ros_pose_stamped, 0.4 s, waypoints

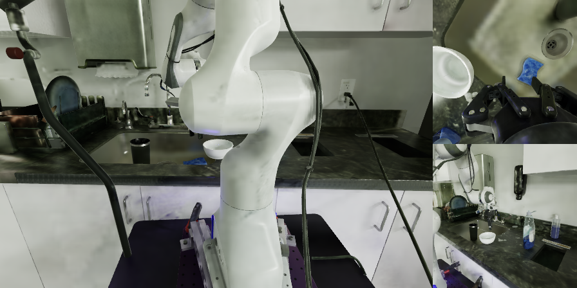R 538 121 42, -5 -5 -100, 79 60 -7, 62. Camera -390 86 359, 93 -6 -36, -6 -100 0
pose: {position: {x: 0.5378, y: 0.1212, z: 0.0417}, orientation: {x: -0.444, y: -0.895, z: 0.031, w: 0.010}}
gripper: {position: 0.0618}

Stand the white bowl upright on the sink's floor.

pose: {position: {x: 0.4672, y: 0.1070, z: 0.0726}, orientation: {x: -0.366, y: -0.929, z: 0.056, w: 0.015}}
gripper: {position: 0.0438}
